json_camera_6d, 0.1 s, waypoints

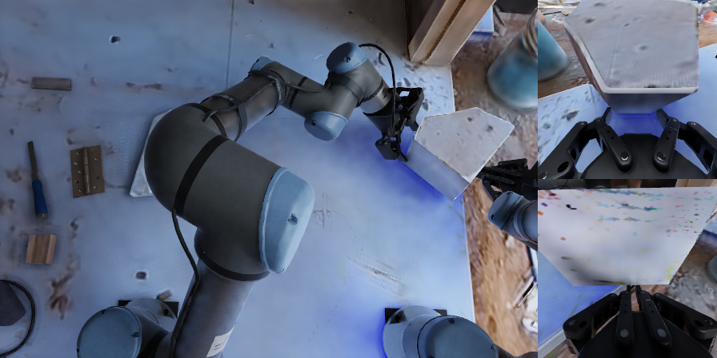R 506 -19 993, -57 -33 75, 68 -71 21, 12. L 345 -82 1003, 64 52 57, -45 85 -28, 85. Camera 973, -1 -29 -96
{"right": {"position": [0.506, -0.019, 0.993], "rotation": [-0.462, -0.628, -0.626, 0.678, -0.705, 0.207], "gripper": 0.012}, "left": {"position": [0.345, -0.082, 1.003], "rotation": [0.627, 0.078, -0.775, -0.451, 0.848, -0.279], "gripper": 0.085}}

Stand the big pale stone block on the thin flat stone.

{"right": {"position": [0.502, -0.022, 0.990], "rotation": [-0.460, -0.622, -0.633, 0.676, -0.708, 0.204], "gripper": 0.012}, "left": {"position": [0.344, -0.083, 1.000], "rotation": [0.620, 0.082, -0.781, -0.454, 0.849, -0.271], "gripper": 0.076}}
